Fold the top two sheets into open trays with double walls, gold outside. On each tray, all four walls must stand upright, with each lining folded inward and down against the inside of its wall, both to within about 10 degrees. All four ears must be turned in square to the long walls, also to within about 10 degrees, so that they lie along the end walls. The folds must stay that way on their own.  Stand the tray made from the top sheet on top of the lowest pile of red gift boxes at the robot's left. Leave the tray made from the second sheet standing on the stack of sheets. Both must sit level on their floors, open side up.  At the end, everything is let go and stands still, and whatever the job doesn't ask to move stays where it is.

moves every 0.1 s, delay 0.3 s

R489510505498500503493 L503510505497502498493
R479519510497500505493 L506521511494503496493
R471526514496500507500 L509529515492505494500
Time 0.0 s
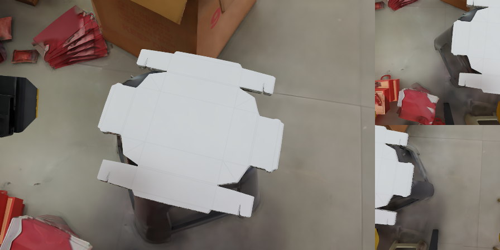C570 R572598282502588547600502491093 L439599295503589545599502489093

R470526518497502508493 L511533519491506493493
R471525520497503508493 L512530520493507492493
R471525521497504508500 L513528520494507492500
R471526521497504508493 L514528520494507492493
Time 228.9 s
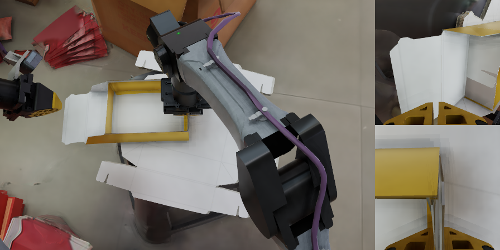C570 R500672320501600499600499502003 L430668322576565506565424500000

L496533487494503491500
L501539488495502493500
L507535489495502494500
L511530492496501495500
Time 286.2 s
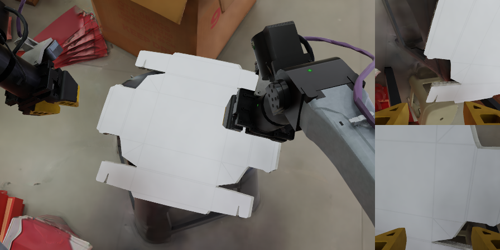C570 R525651307481597516596522483048 L446651315543590491590457507039

R479507501493501503500 L514520515502509495500
R481507498492501503500 L512520510500508496500
R483506498492501502500 L509519510500506496500
R483507500493500503500 L509519511500506496500
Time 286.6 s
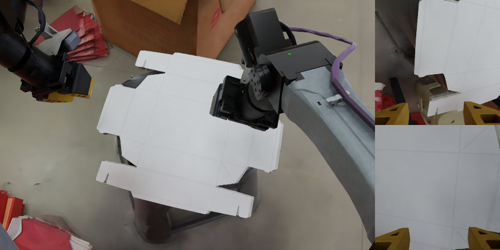C570 R520652311477596514595525480042 L450653320544589490589455493039

R484508498493500502500 L509519508499506496500
R485508497492500502500 L509519507499506496500
R484507498493500502500 L509519507498506496500
R484508498493500502500 L509519506498505496500
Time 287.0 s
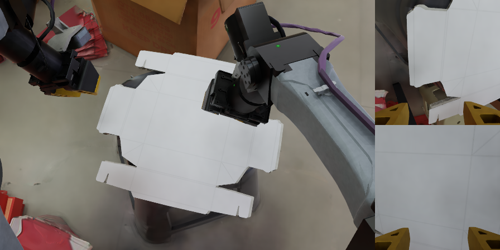C570 R517652312476596513594526479042 L452654323545589490588454486039

R487508495493500502500 L508519504497504497500
R489508494493500502500 L506518500496502497500
R491507494494500501500 L504517500496501497500
R492506494494500501500 L503517500495501497500
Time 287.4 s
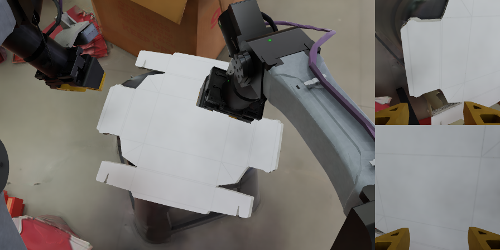C570 R514653314475596511594527478042 L454654325546588491586453479039

R492506494495499501500 L502517500495500497500
R493507494495499501500 L502518499495500497500
R494507494495499501500 L502516497495500498500
R496504496497500500500 L501510497497500499500
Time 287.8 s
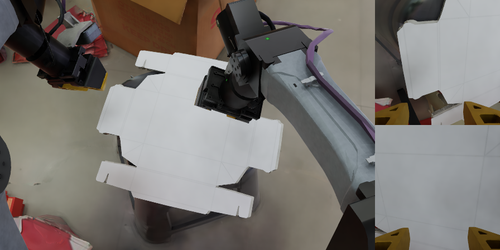C570 R514653314475596510594527477042 L455655326546588490585453478039

R498501498 L500504498
L500502498
L500502498
L500502498
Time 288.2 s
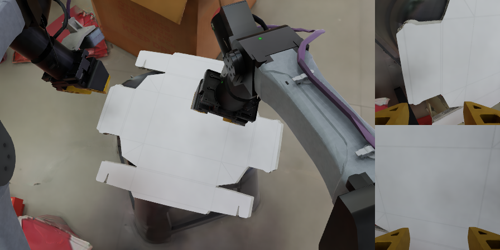C570 R512655312474596506594527477042 L455658326547587487585451480039

L500502498
L500502499
L499501499
hold
hold
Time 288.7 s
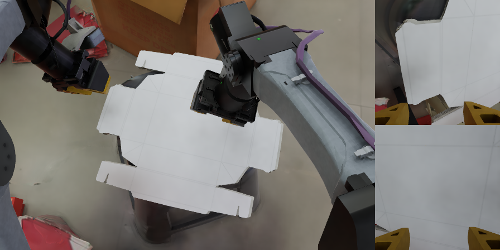C570 R512655312474596506594526476042 L455658325548587487585451480039

hold
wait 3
R487504503501500503487 L499503501499500496500
R473509505501500507487 L498506501498500491500
R468512506502500508493 L498508500498500490500
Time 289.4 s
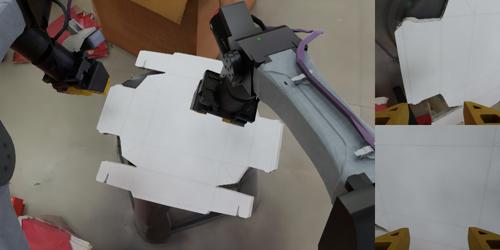C570 R512655312474596506594526476042 L455659325548587486585451480039

R460517509502500510490 L497508500497500488500
R457520512502500511490 L497504500498499486500
R462519512502501510494 L499501500498500487500
R459518513503501511489 L499500502498500486500
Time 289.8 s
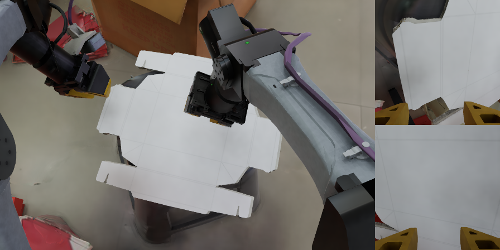C570 R505656312470595506592531477025 L455662325554583484581444481039

R456515515504501512490 L499499503498500486500
R460513515505501512495 L499498502499500487500
R457515515504500513489 L499499500498500486500
R458515515504501513489 L499498499497500485500
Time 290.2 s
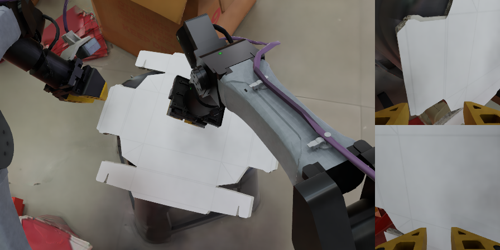C570 R494662314463593507590538477010 L454665325563575482573434483039

R459514514504501512500 L499498501497500486500
R468516512504500509500 L500502499497500487500
R477515511503500507500 L502503498497500487500
R486515511503500505500 L505505498498499490500
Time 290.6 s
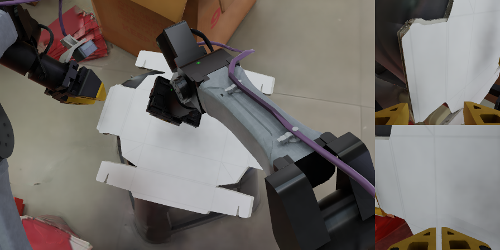C570 R483667316455589509586546477000 L453668325572567481565426485039

R491515510503501504500 L506506499499499493500
R493513508503500504500 L505503499499499496500
R494513506502500503500 L506503499499499497500
R496517503 L506503499
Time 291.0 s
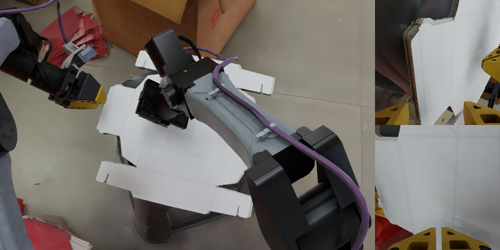C570 R479671317452587510585549478000 L453672325577560479558420486039

R497520501 L506504500
R497520500 L505503501
R498520500 L506502501
R498520499 L509500501
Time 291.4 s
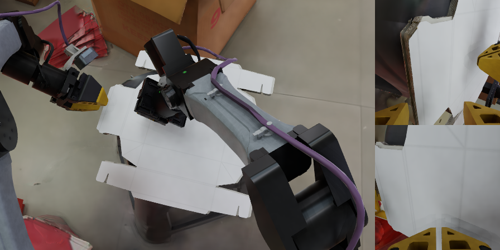C570 R478672319451586512584550478000 L454672324578558479557419488039

R499519498 L508499502
R499517497 L507497503
R500516497 L505495505
R499514498 L503495504
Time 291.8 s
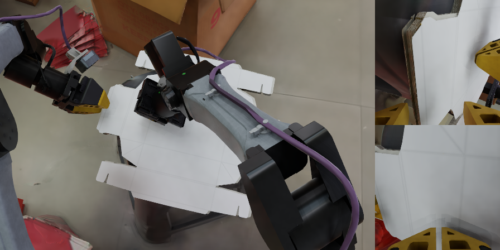C570 R478674320451586512584551479000 L455674323579558478557418488039

R499515497 L503495504
R499514497 L503495504
R500513497 L503495503
R500510497 L502495503
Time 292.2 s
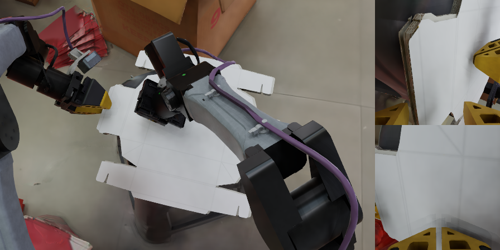C570 R477674320451586513583551479000 L456674323579558479556418487039

R501510497 L501496502
R503509497 L500496502
R503509496 L500496502
R504509496 L500496501
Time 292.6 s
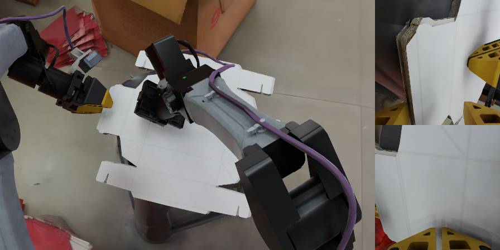C570 R477675320448585513582553480000 L456674323579557479556418489039

R504509496 L499496501
R504509496 L499496501
R504509496 L499496501
R504509496 L500496501
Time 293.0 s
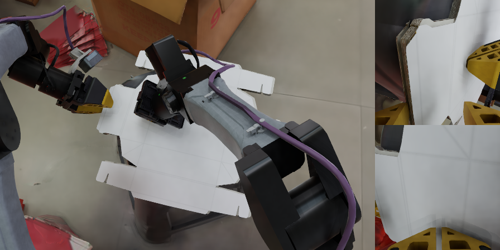C570 R476675320448584513582554480000 L456674323579557479556418489039

R504509496 L500497501
R504509496
R504509496
R504509496 L501500499
R504509496 L502500499
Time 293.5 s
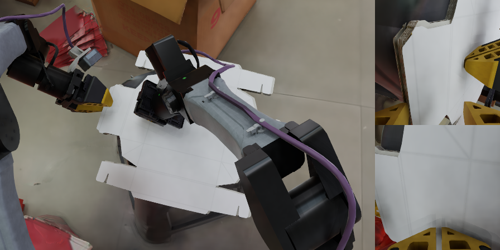C570 R476675320448584513582554480000 L456673324579558480556418488039

R504509496 L502500499
R504509496 L502500499
R504509496 L502501499
R504509496 L502501499
R504509496 L502500499
R504509496
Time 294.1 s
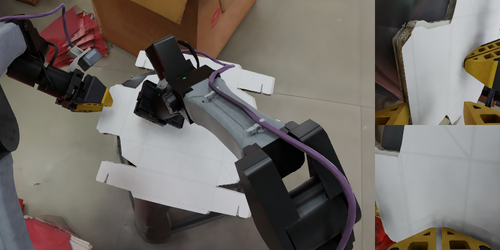C570 R476675320448584513582554480000 L456673324579558480557418488039

R504509496
R504509496
R504509496 L502500499
R504509496 L503500499
R504509496 L503500499
R504509496 L503500499
R504509496 L503500499
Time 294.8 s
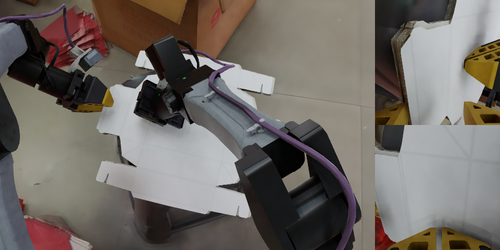C570 R476675320448584513582554480000 L457673324579558480557419487039

R504509496 L503500499
R504509496 L502500499
R504509496 L502500499
R504509496 L502500499
R504509496 L502500499
R504509496 L502500499
R504509496 L502500499
R504509496 L502500499
R504509496 L502500499
R504509496 L501499500
R504509496 L499498500
R504509496 L499497500
R504509496 L500496500
R504509496 L500495500
R504509496 L500493500
R504509496 L501492500
R504509496 L501491499
R504509496 L502490499
R504509496 L504488499
R504509496 L506486499
R504509496 L508484498
R504509496 L507485498
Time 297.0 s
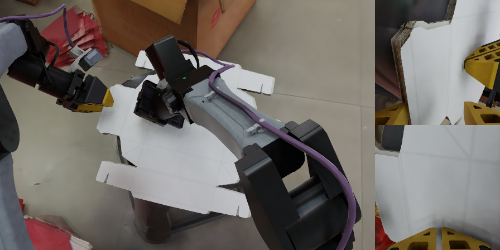C570 R476675320448584513582554480000 L457673324579559480557419487040

R504509496 L507485498499499497500
R504509496498500498500 L500500500500500500500
R504509496498500498500
R504509496498500498500
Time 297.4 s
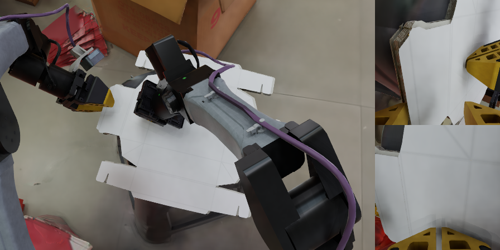C570 R476675320448584513582554480000 L457673324577561480559421486040

R505509496498500497500
R505509496498500497500
R505509496498501497500 L499499500499499498500
R505509496498501497500 L498498500498499496500
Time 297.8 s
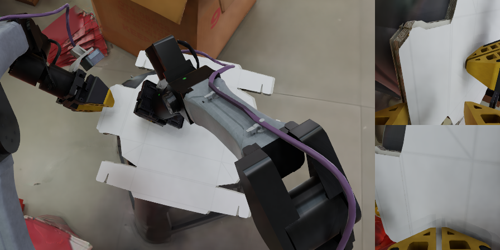C570 R476675320447584513582554480000 L457673324577561480559421486040

R505509496498500497500 L498496500498499496500
R506509496498500497500 L498495501498499496500
R506509496498500497500 L498493500498499496500
R506509496498501497500 L499492500498499496500
R505509496498501497500 L499493500499499497500
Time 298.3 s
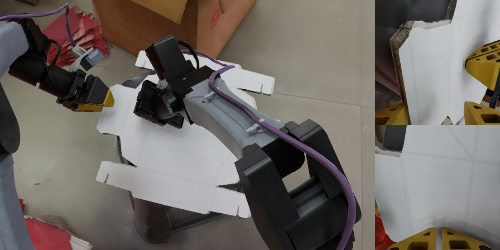C570 R476675320447584513582554480000 L457673324577561480559421486040

R506509496498501497500 L497494500
R506509496498501496500 L496493500
R506509496497501496500 L495492500
R506509496497501496500 L497491500
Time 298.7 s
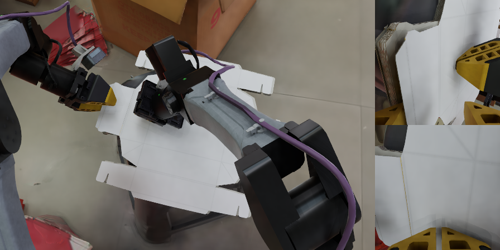C570 R476675320447584513581555481000 L459671323579558479557419487040

R506509496497501496500 L498489499
R506509495497501496500 L496490499
R506509496497501496500 L494493499
R506509496497501496500 L492496499
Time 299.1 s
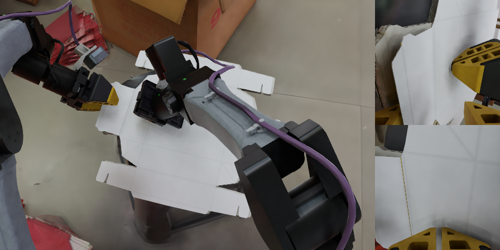C570 R476675320447584513581555481000 L460670323579558479556418487040

R506509496498501496500 L491498499
R506509495497501496500 L491498499
R507509496497501496500 L491498499
R507509496497501496500 L491498499
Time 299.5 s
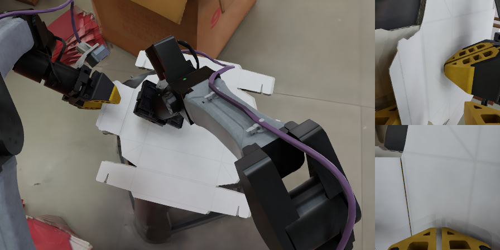C570 R476675320447584513581555481000 L461668323579557479556418486040

R506509496497501496500 L493498499
R506509495497501496500 L493498499
R506509496498501496500 L494499499
R506509496497501496500 L495501499
R507509496497501496500 L498502500
R506509496498501496500 L499502500
R506509496498500496500 L499503500
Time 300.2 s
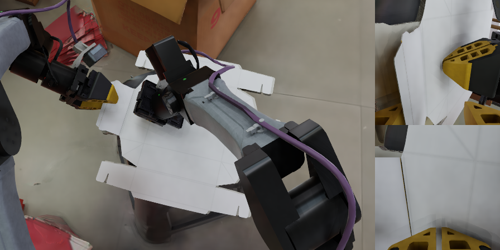C570 R476675320447584513581555481000 L460667323580557480556418488040

R506509496497501496500 L499503500
R506509496497501496500 L500502500
R506509496497501496500
R506509496498501496500
R507509496498501496500
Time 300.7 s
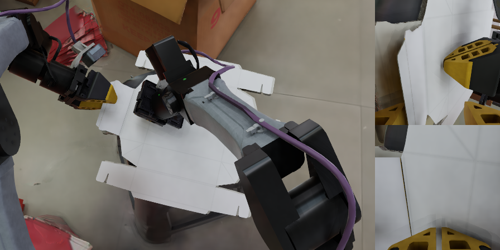C570 R476675320447584513581555481000 L460668323579558479556418488040

R507509496497501496500 L502502500500500500495
R506509495497501496500 L503503500
R506509495497500496500 L504503500501500501487
R507509496498501496500 L505503500501500501490
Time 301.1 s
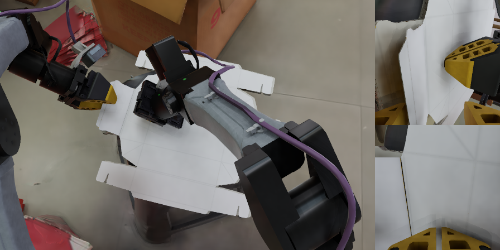C570 R476675320447584513581555481000 L460668323579558479556418488038

R507509496498501496500 L505504501503500508482
R506509496497501496500 L506505503506500515488
R506509496497500496500 L507505505508501520489
R506509495498500496500 L507505508509501523495
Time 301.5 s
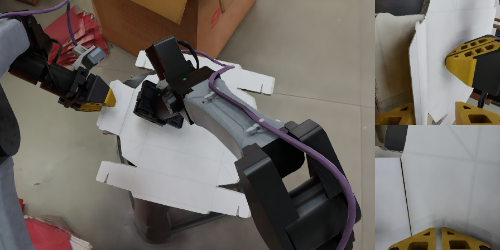C570 R476675320447584513581555481000 L460669322578558478558419490020

R511498495497501496500 L506506509510500524500
R516487493497501496500 L504506510510499525500
R531486490497501493500 L503506510509499523500
R544486488497500490500 L502506512508498521500
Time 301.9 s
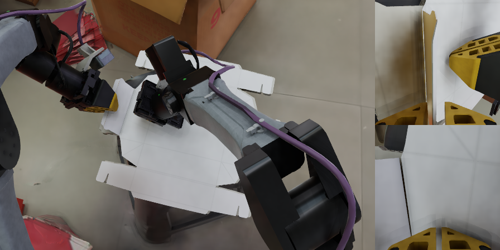C570 R476675320447584513581555481000 L462668320564574479573433485009

R555485485496500486500 L502506512508498519500
R548485490497500488500 L500506512507498514500
R550484490498500486500 L500504512508499514500
R553483489499500485500 L500504513509499514500
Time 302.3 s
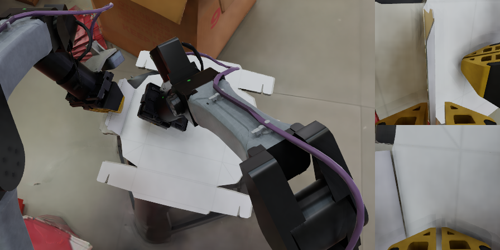C570 R481675317449585511583552480000 L464668319547587482585450481009

R560482488499500483500 L502503512509499516500
R551482491500500486500 L502502513509499513500
R551481492500500486500 L502502514509499513500
R552480491500499485500 L501502513509499514500
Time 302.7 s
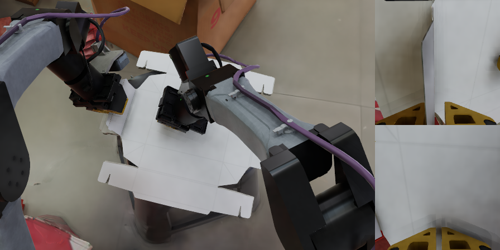C570 R492675314456590507587544478000 L465668318534592484591463480009

R559479489500499484500 L502503512510499516500
R549478492501500486500 L502502513509500512500
R550478491501499486500 L503502513509499513500
R550476491501498486500 L502502514509499514500
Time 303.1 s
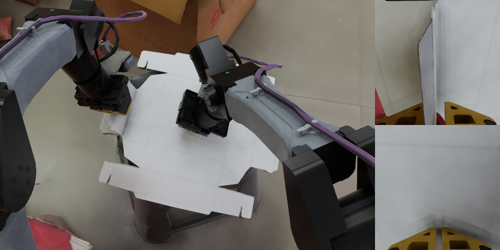C570 R503675312465593504590535476000 L466669318522597487595476478009

R556475489501498485500 L503502514510499516500
R547475492501499487500 L503500514510499512500
R547474492502499487500 L502500515510499512500
R548474492502498487500 L502501515511499514500
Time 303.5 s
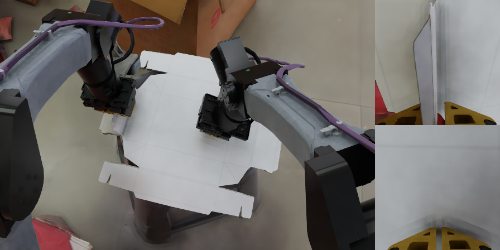C570 R515675309474597502593526475000 L467669318509599489597489477009

R552473490501498486500 L502501514511499515500
R545472494502498488500 L503501514510499512500
R540473494502498489500 L502501515510499511500
R535474492502497490500 L500501515509499510500
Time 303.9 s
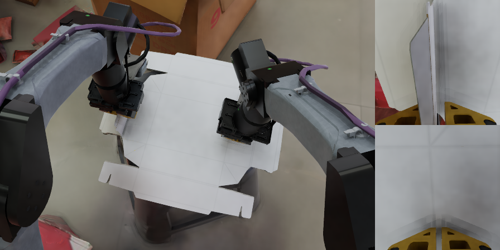C570 R527674307483599499595516474000 L468669317497600492597501475009

R534474492502497490500 L501501515509499509500
R533474493502498490500 L501502514509499508500
R529474494502498491500 L501502514508499507500
R526474494502498492500 L502502514507499506500
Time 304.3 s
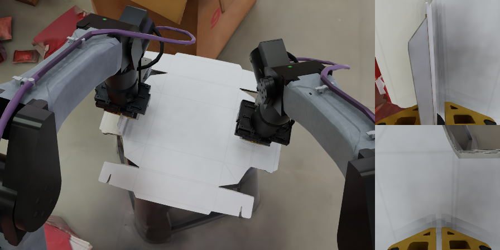C570 R535674305489599498596510475000 L468669317487599495596511475009

R524475494502498493500 L502503514507500506500
R523475495502499493500 L503503513507500505500
R523475495502499493500 L503503513507500505500
R522474495502499493500 L503504513506500505500
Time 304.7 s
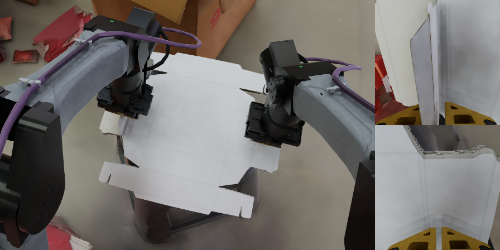C570 R539673304493600498597506475000 L468669318482598497596516476009

R519474495502499494500 L503504513506500504500
R517474495502499494500 L503504513505500503500
R515475496502499495500 L503505513505500502500
R514476496502499495500 L503505512505500502500
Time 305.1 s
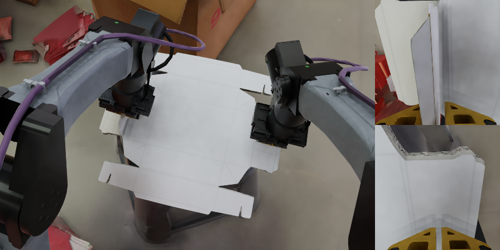C570 R542673304495600497597504475000 L468669318479598498595520476009

R513476496502499495500 L503505512504500501500
R513476496502499495500 L502505509
R511478497503499496500 L501505506
R508484498502500497500 L500504502
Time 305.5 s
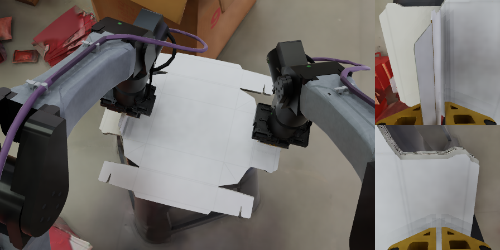C570 R543672304496600497597503476000 L468668319477597502594523476009

R504492499 L500502500
R501499499
hold
R499501502
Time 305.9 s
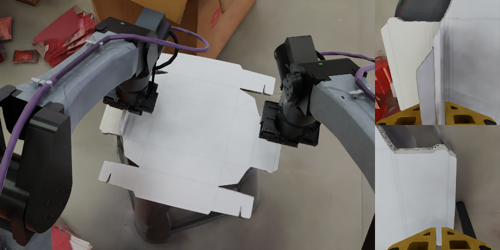C570 R546666303500600500597500476000 L469670321477597503594523477009

R499501503
R499501503
R499501503
R499501503
R499501502
R499500502
R499500502
R499500502
R499501502
R499501502
R499501502
R499501502
hold
R499502500 L500500498500500500491
R499502500 L500501498500500500491
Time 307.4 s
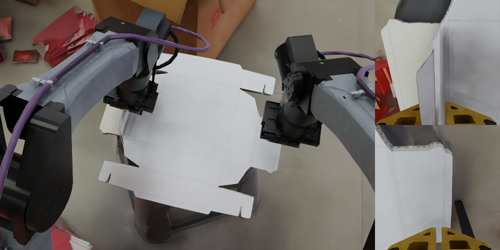C570 R546666303501600499597499476000 L469670321477597503594523477009

R499502500 L498500499
L497500499
L497500499
L497500499
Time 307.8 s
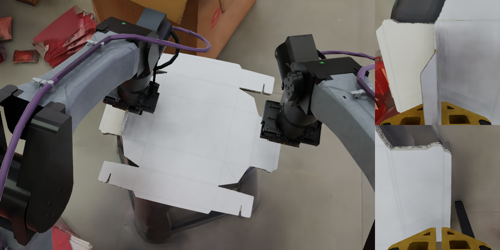C570 R546666303501600499597499476000 L470670321478598503595522476004

L497500499
L498500499
L498500499
L498500499
L498500499
L498500499
L498500499
L498500499
L498500499
L498499499
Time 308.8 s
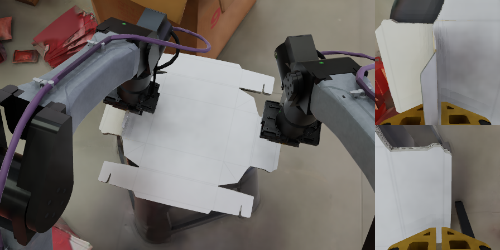C570 R546666303501600500597499476000 L470670321478598503595522476003

L498499499
L498499499
L498499499
R500501499 L499494500
R500502499 L501490500
R500503499 L500487500
R500503499 L498484500
R501504498 L487483503
R501504498 L478483505
